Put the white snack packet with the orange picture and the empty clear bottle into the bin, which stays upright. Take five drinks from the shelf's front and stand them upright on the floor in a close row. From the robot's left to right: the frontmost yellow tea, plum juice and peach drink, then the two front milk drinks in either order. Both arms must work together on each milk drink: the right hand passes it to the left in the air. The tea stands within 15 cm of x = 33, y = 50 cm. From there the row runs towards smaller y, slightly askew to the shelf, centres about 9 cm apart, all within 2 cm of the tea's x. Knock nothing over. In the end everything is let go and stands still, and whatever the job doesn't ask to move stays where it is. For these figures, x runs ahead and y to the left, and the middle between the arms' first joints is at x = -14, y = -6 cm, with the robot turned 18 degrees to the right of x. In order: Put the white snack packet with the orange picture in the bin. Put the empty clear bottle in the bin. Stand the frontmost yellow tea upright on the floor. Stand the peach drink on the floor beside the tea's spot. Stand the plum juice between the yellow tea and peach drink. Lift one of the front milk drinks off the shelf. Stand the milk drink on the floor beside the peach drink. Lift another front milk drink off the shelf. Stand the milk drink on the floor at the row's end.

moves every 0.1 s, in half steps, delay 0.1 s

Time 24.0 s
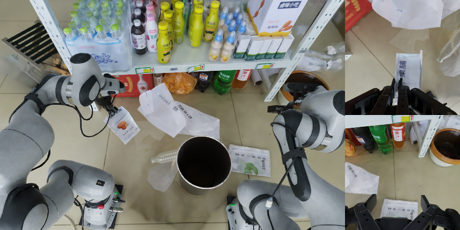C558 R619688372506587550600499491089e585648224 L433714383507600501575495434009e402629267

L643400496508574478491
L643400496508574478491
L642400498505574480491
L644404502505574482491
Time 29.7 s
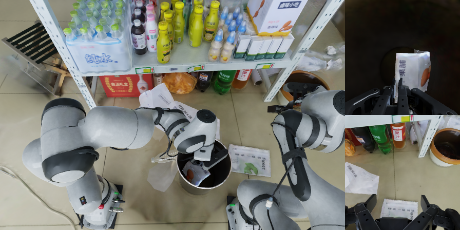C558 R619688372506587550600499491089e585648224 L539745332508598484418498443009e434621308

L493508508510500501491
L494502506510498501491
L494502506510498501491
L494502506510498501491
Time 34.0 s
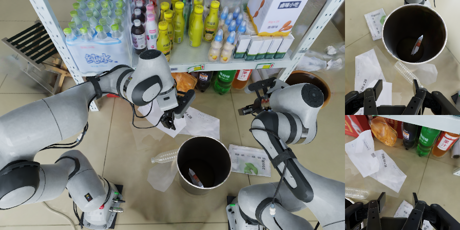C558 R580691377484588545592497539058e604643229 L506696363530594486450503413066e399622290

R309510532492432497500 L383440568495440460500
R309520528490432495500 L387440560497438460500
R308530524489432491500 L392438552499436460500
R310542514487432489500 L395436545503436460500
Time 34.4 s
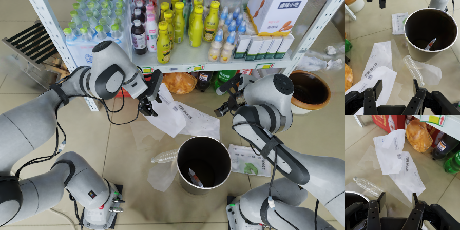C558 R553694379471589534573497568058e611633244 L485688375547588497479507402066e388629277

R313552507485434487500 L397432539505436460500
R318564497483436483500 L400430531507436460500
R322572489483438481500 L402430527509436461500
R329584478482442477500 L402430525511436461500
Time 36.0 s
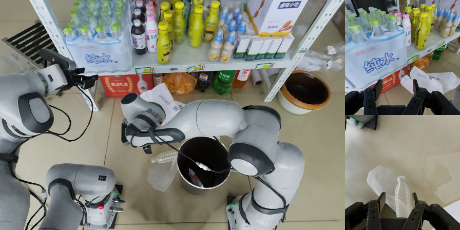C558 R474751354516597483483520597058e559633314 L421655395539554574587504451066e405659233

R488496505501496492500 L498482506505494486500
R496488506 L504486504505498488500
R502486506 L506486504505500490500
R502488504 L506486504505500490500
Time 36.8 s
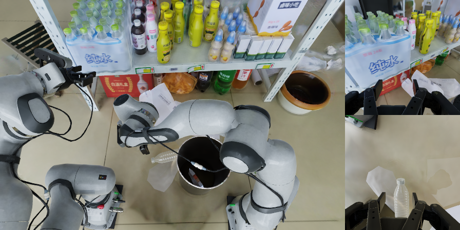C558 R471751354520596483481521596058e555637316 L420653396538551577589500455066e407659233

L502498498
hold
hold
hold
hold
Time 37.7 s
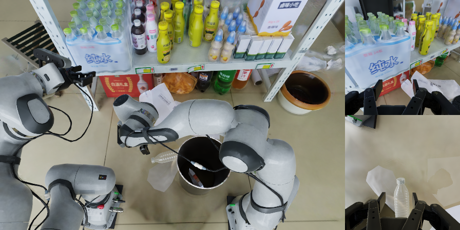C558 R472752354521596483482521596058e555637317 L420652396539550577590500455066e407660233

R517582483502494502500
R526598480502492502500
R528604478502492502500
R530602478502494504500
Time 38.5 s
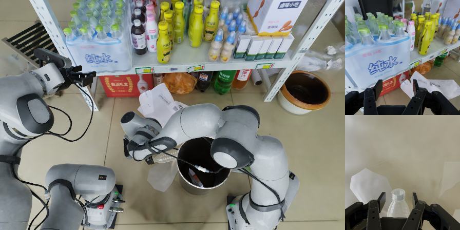C558 R476777349522596483478522595058e550643321 L420652396539550577589499455066e407660233

R516524497
R514512501
R512504503
R512502503
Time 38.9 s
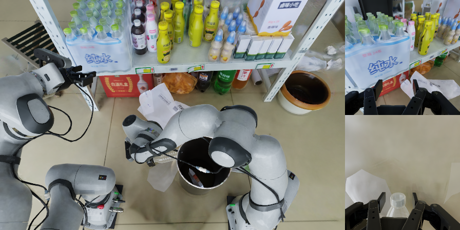C558 R476781348522596483477522595058e549644322 L420652396539550577589499455066e407660233

R514500501
R514496501
R512492501
R508488501
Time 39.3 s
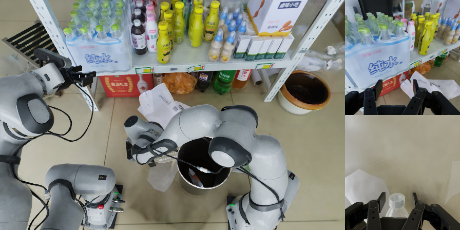C558 R477783349521596484478521595058e550644322 L420652396539550577589499455066e407660233

R502490500
R500494498
hold
R498504498
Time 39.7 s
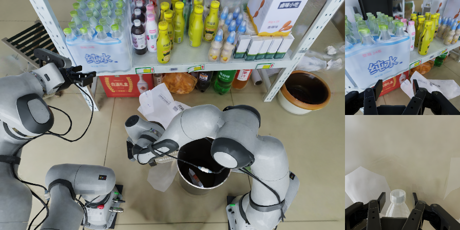C558 R478781349521597485477520595058e551642321 L420652396539550577589499455066e407660233

R496506498
R496504500
R496504500
R496504500
R496504500
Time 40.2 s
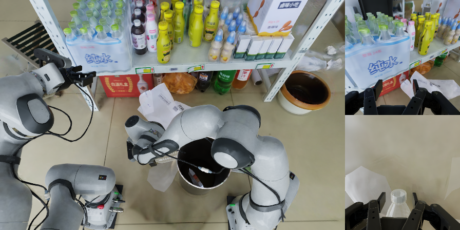C558 R479781348521597485477520595058e551642321 L420652396539550577589499455065e407660233

R496504502
R496504502
R496504502
R496504500
R496504500
R496502500
R496502500
R496500502
R496500502
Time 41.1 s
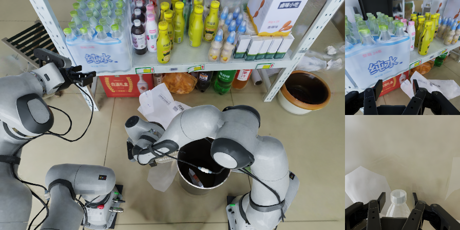C558 R479781348521597485477520595058e550642321 L420652396539550577589499455065e407660233

R496500502
R496500500498500500460
R498500500498500500460
R500500498498500500460
R500500498498500498461
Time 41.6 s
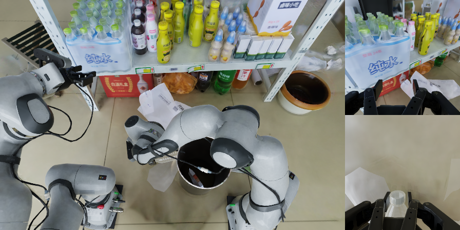C558 R478781349521597485477520595034e550643321 L420652396539550577589499455065e407660233

R502498498498498498470
R502498498498498498470
R502498498498498500470
R502498498
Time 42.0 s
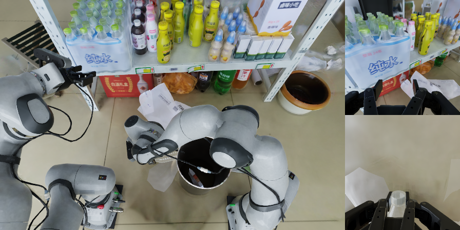C558 R478782349521597484477520595030e550643321 L420652396539550577589500455065e407660233

R502498496
R502498496
hold
hold
hold
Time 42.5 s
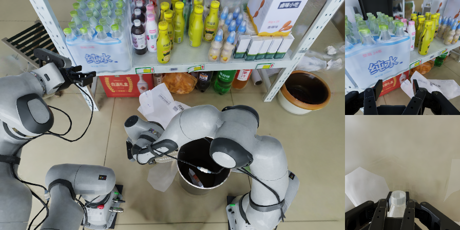C558 R478782349521596484477521595030e550643321 L420652396539550577589500455065e407660233

R500482502
R499468508
R499434518
R498404528500500506490
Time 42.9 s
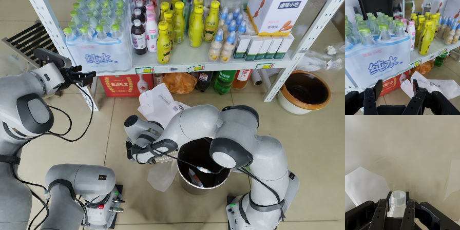C558 R478780349522596484476521595030e551642321 L420652396539550577589500455065e407660233

R505364538501498518490
R513334547502494528490
R528312554501490538490
R542304553503488544490
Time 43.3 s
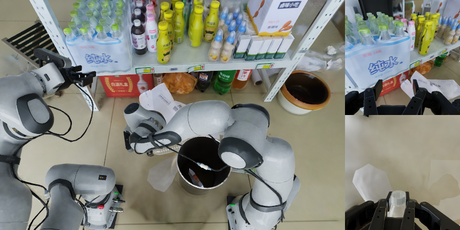C558 R475763356513598484472520594030e557636318 L420652396539550577589500455065e407660233

R555304548503488548490
R559308542504488550490
R560312528502488550490
R561314516498486550490
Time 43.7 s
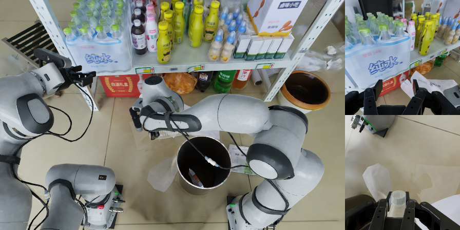C558 R478733366488598482461512591030e573625307 L420652396539550577589500455065e407660233

R566316497492486550490
R569316485488484551490
R573320467484484551490
R574324453480484551490
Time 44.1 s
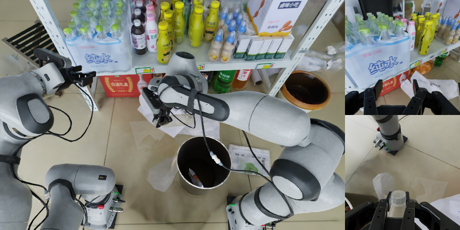C558 R485704366465590474449506586030e585620294 L420652396539550577589500455065e407660233

R575330437478484549490
R575334429474484548490
R582350414477486544490
R591364402477488540490
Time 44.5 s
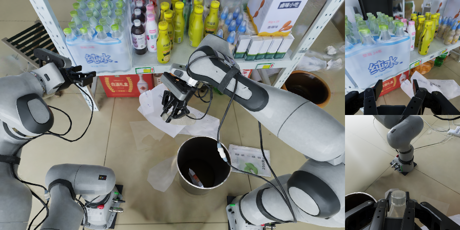C558 R496677355448574457439503579030e594619283 L420652396539550577589500455065e407660233

R606404385482494531490
R618438368486500523490
R620486360493504518490
R619518356495508514490
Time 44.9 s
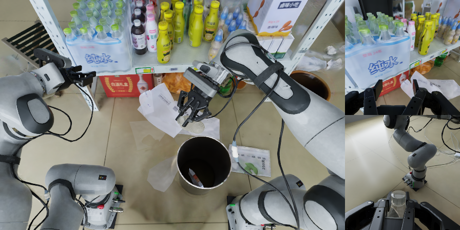C558 R511661339443561445432503574030e603621271 L420652396539550577589500455065e407660233

R595566380497510512490
R575606407499510510490
R548640445500510506490
R528660476500510502490
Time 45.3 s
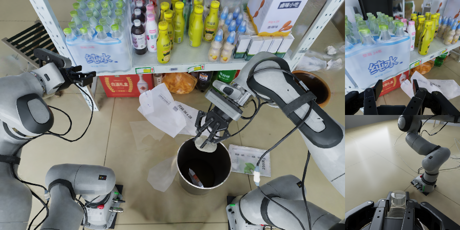C558 R524667322440557444432501573030e611628253 L420652396539550577589500455065e407660233

R514666497502510500490
R512666505502508498490
R512662505504508498490
R510660507504506496490
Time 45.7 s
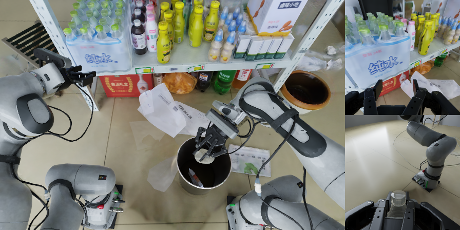C558 R525689319438555444433500574030e613630249 L420652396539550577589500455065e407660233

R510660507502506496490
R508660507502504496490
R504650506
R500638504
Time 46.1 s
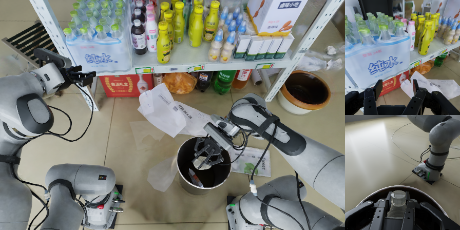C558 R527711319437556446434499575030e611628253 L420652396539550577589500455065e407660233

R496606504
R494582504
R492550505
R492528505
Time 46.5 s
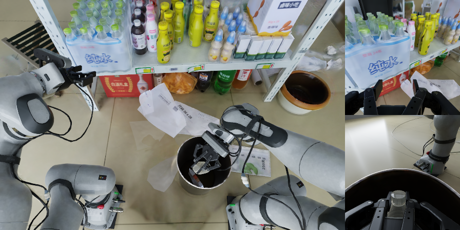C558 R527727319438556445434500575030e608624262 L420652396539550577589500455065e407660233

R494514506
R494508506
R494508506504504498490
R494508506504504498490
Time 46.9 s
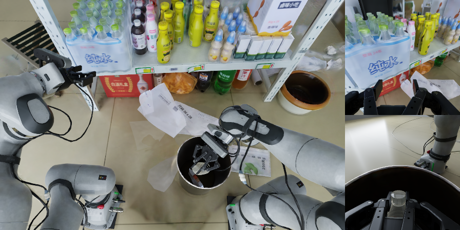C558 R527728319438556445434500575030e607623264 L420652396539550577589500455065e407660233

R494506502
R496504500
R500504498
R502502496
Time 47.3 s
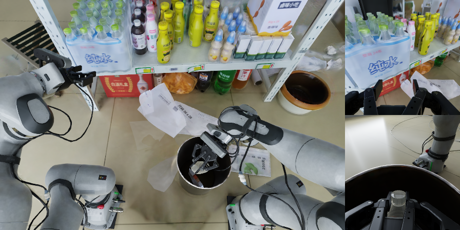C558 R526729320438557446434499575030e607623264 L420652396539550577589500455065e407660233

hold
hold
hold
hold
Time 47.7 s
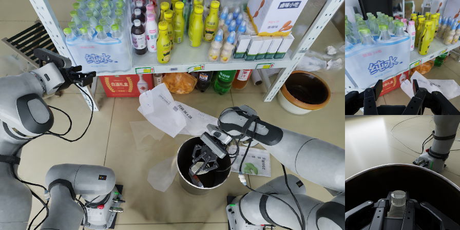C558 R526730320438557446434500575030e607623264 L420652396539550577589500455065e407660233

hold
hold
R500496500500502500540
R500498500500502500540
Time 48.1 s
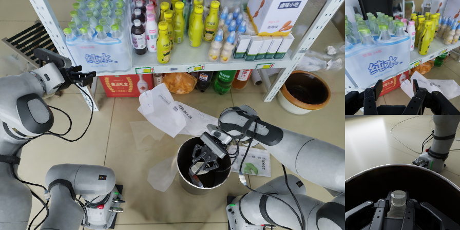C558 R526729320438557446435500576030e607623264 L420652396539550577589500455065e407660233

R500498498500500500540
R500500498500500500539
R504486502500500500526
R508472507500500500513
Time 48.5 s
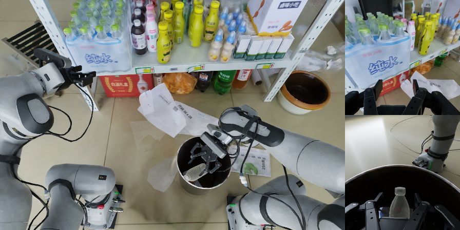C558 R526729320437557447435500576073e608624263 L420652396539550577589500455065e407660233

R515440513 L514498505
R525410518 L529494508
R535374543500504494500 L559488516
R543354565505508486500 L586484524
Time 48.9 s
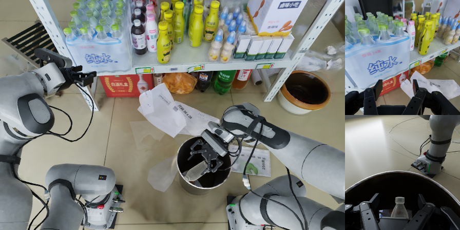C558 R526722321436556447436500577080e609625259 L422652396539551577589500455065e407659233

R539366593510520475500 L624474539
R534386613513528465500 L653468549
R525418626515534455500 L676464557502504496500
R518444636514538447500 L688464562502504494500
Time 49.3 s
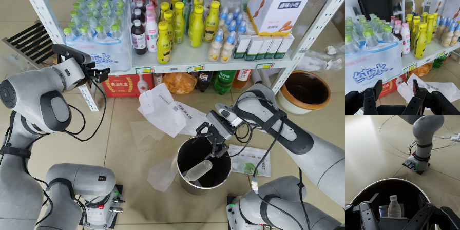C558 R529702333436565459447501585080e611629251 L437649399536551578590502457065e408655236

R514460645514542445500 L692462566500504494500
R513466649514546447500 L692464568500502494500
R519466652512550451500 L683466583500494494500
R525468652509552455500 L675468599503486492500
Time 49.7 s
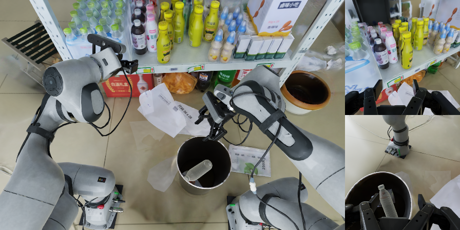C558 R530692350446582482471502596080e606629249 L464645406536551578590502457065e413644245

R533466649507556460500 L640480622505472492500
R538466643505558464500 L606488642506458494500
R545466634504562470500 L560496637508454497500
R551466626504564476500 L531496623508456497500
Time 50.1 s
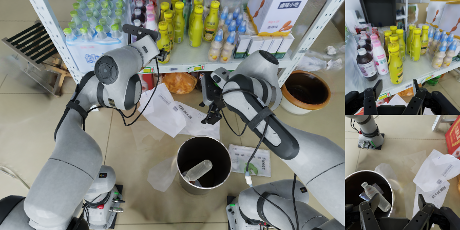C558 R533685368458591503504498600080e599627251 L487643421526549583595500470065e429634258

R558468614503564484500 L512492589508466497500
R565468603503564488500 L502488560508476499500
R570470591504566494500 L500486532508486499500
R574470584504566498500 L499486514506494498500
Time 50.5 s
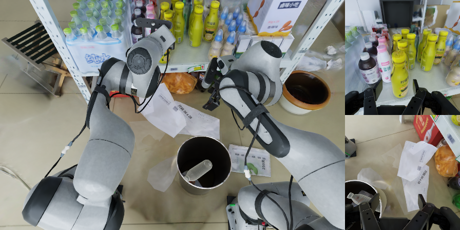C558 R539678381466592520538494592080e593627252 L489644435511548587599500488065e446633268

R579470574506566500500 L498488504
R583468566508568501500 L498490502
R586468560508568501500 L498492502
R586468558508568501500 L496492502
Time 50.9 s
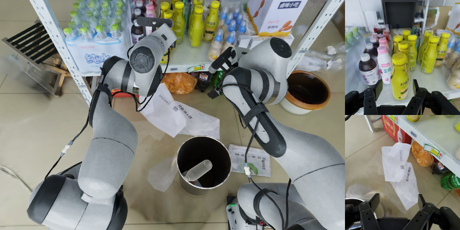C558 R547672390471589535569494572080e588628250 L490644436510547588599499489065e448634269

R588472556508568501500 L496492500
R588474556508568501500 L496496500
R590476557506568500500 L496498500
R590474557506570502500 L496500500
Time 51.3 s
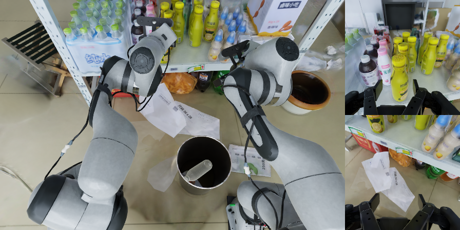C558 R556665397482586548590496542080e582630247 L490643436510546588599499489065e448634269

R588472556506568502500 L494502500
R586470556506564502500 L496502500
R576470552504554500500 L496502498
R569474547502548498500 L496502498
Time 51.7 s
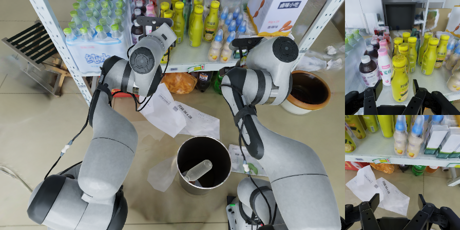C558 R566661402495582556600500508080e574632248 L490643436510545589599499489065e448634269

R557478540500536498500
R550484534500526496500
R540490527498516496500
R534494523496508494500
